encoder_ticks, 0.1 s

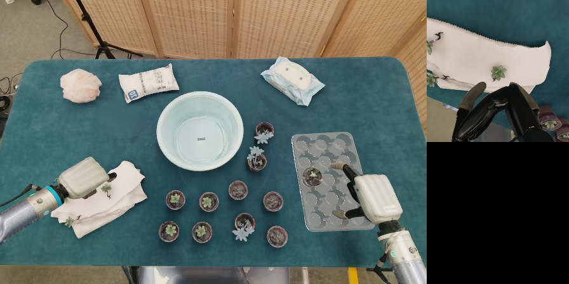R joints 12 -71 3 -100 -81 76 -7, 341 -325 156, 27 63 -72, 94 -1 34, 102, tips -24 72 137, -34 160 141, -29 81 87, -42 78 75, -55 82 61. L joints -41 -74 5 -57 116 54 -14, 412 302 71, -21 -14 -97, 58 -81 -1, 38, tips 29 90 118, 49 123 135, 46 76 89, 53 76 66, 69 76 56. Camera 209 -26 859, 37 0 -93, -6 -100 -2
2183,1243,2086,906,1130,2908,1967,102,-24,72,137,-34,160,141,-29,81,87,-42,78,75,-55,82,61,1585,1206,2107,1395,3363,2659,1883,38,29,90,118,49,123,135,46,76,89,53,76,66,69,76,56

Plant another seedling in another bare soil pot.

2183,1243,2086,906,1130,2908,1967,102,-24,72,137,-34,160,141,-29,81,87,-42,78,75,-55,82,61,1593,1166,2112,1447,3368,2671,1874,45,29,91,117,49,123,135,46,76,89,53,76,66,69,76,56
